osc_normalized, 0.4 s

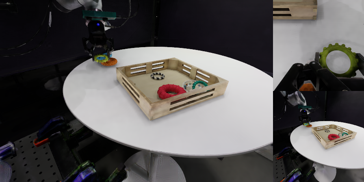R 466 249 62, -25 -55 -79, -94 33 7, 67. Camera 177 -329 267, 56 64 -52, 75 -66 -1

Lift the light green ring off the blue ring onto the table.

[-0.121, -0.085, -0.149, -0.118, 0.013, -0.042, 0.39]
